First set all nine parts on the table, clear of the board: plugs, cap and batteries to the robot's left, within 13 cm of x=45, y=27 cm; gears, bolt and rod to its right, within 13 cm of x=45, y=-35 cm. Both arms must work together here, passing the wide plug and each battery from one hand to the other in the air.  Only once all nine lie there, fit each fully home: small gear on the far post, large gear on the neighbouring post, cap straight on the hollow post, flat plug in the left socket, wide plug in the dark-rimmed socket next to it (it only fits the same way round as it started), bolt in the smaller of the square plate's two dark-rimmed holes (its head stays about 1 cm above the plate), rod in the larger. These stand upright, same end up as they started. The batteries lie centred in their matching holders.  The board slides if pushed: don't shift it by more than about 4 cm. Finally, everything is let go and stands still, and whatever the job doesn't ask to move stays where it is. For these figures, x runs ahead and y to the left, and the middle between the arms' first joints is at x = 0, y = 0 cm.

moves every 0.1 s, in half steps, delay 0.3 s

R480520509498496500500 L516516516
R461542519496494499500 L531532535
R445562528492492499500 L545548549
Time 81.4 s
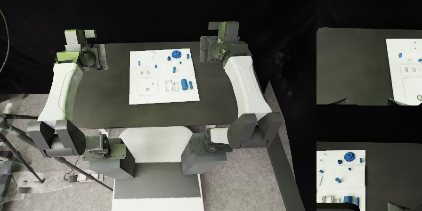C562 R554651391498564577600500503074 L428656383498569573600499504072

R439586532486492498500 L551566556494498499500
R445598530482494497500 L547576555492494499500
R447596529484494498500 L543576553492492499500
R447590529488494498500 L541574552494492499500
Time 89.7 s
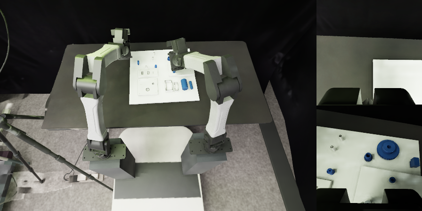C562 R518698415485575564597500523014 L446696432495571570600500507000

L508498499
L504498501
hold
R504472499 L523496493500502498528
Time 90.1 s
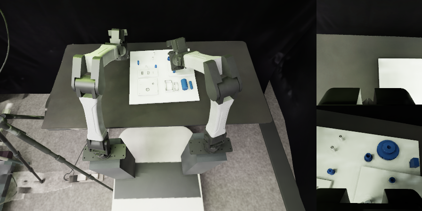C562 R518697415485575564597500523014 L446696432495571570600501507000

R510444499 L546494486502504498528
R537442497500504500490 L563492481502506498524
R565440495502508500490 L576490475502506498500
R590454491502512500490 L577490469502506500500
R597472486500512500490 L567486467502504500500
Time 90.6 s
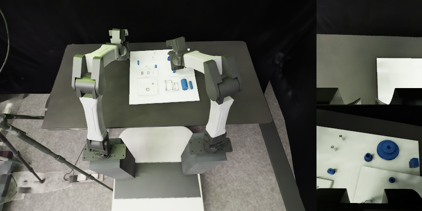C562 R520694416485575564597500523014 L452696431498571571600500503030

R595492475496510499490 L555492472
R587504470494506499490 L548498475506498499500
R585502474496506501490 L527496482506496499500
R584496478498506502490 L510490487506496499500
